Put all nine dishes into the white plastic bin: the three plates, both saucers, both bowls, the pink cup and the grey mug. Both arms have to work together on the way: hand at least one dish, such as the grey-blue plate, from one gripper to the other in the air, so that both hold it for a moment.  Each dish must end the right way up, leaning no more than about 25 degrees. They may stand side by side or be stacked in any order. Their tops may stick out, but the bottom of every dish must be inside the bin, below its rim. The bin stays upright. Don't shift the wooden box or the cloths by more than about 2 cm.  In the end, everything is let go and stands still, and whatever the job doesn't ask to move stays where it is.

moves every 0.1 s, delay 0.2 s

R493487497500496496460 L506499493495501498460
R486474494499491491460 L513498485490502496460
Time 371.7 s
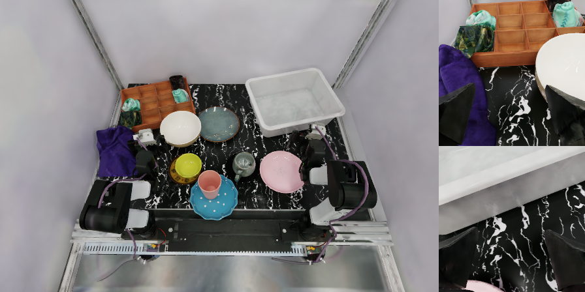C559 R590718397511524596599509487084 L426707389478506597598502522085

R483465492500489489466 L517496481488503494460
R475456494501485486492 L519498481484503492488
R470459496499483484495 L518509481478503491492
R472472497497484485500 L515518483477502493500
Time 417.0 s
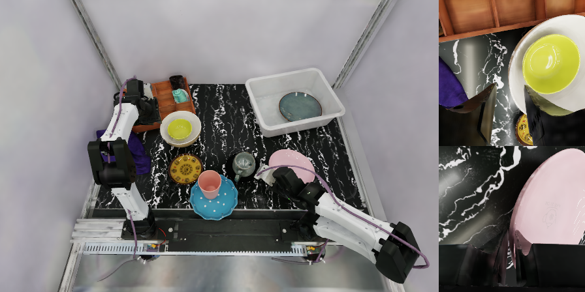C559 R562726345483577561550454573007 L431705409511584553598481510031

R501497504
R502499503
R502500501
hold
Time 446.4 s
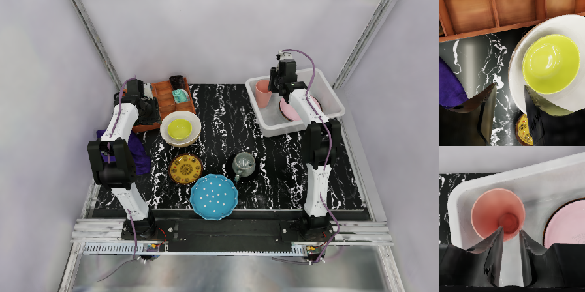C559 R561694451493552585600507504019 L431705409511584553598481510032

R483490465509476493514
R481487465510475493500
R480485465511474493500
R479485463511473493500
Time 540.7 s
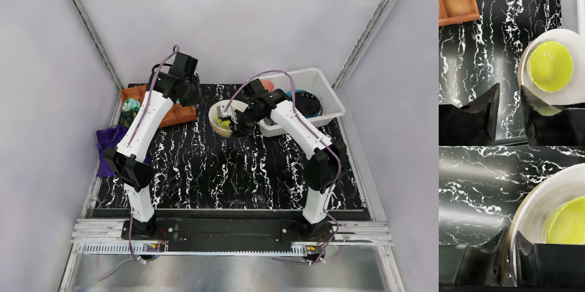C559 R510687379429570495486493599007 L478665401517576563597474504023

R526473549509519504494 L447531466486501506500
R529479547508520503493 L451535466485502506500
R530484545508521502493 L454536467485502506500
R531485545508522501493 L456536467485502505500
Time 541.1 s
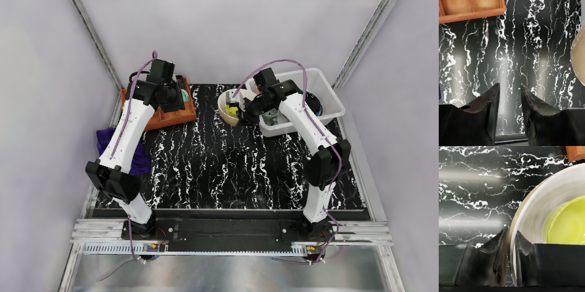C559 R518681388427569506500491600007 L462666396514576564597476507023

R533485546510523501493 L461535468485502504500
R535484548512523501493 L466534468484503503500
R536484550513524501493 L479532472484503503500
R537484551515524501493 L490532474483503502500
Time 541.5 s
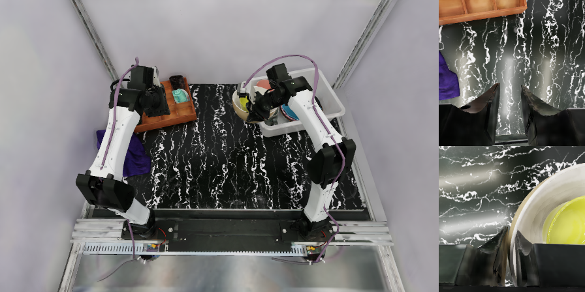C559 R529681395431571516519496598007 L448668393512576564597478508023

R539486551515524500493 L498532475483502502500
R540488550515524500493 L499532475482501501500
R541489549515524499493 L498532475482501501500
R541490550515525499493 L498531475482500501500
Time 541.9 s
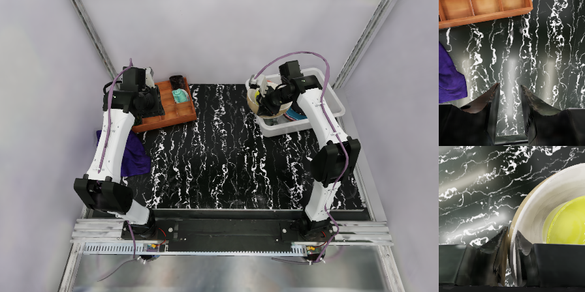C559 R540682403437572529538496592007 L445668392512575565598479506023

R541491551515524499493 L498530475483500501500
R542492552516524498493 L497525477484500501500
R542494554516524498493 L497520481487500501500
R543498555515524497493 L498514485490500501500
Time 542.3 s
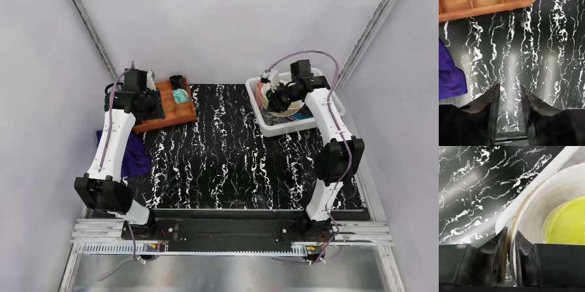C559 R551683410445573541555496583007 L445672391513578561598480506023

R544503556514523497493 L498510489492499501500
R544506557514521496493 L499507492495499501500
R544507557514518496493 L499504495497499501500
R544505557515515496493
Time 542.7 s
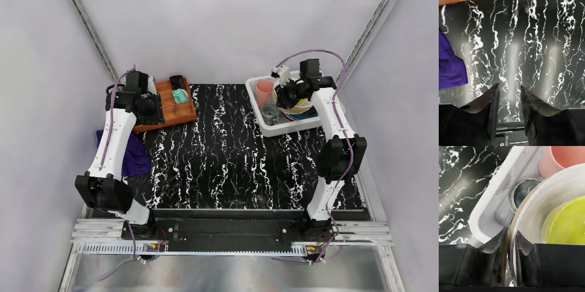C559 R563687418454573551570495571007 L445676387512584553598481508023

R542501556516511496493
R539494554517509495494
R532485551519506495493 L500499501
R527479548520504495493 L500498501
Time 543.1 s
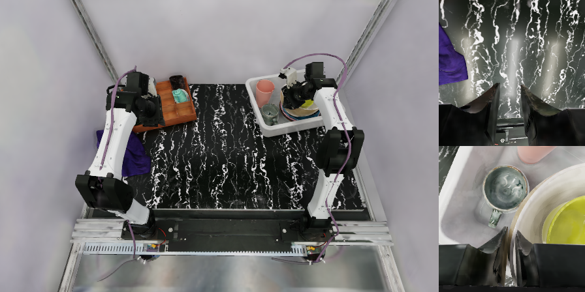C559 R572697424459576551576498565007 L445676386512584552598481508023

R522477544520502495493
R519478542520502495493
R518480539519501495493 L500499501
R517481537518501495493 L500499501
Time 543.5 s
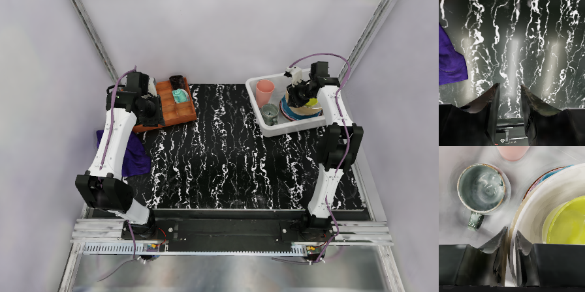C559 R578700430461575553578497562007 L445676386512584552598481508023

R516480536518501495493
R516479535518502494493 L499498501
R516478534518502494493 L500498501
R517477535518502494493
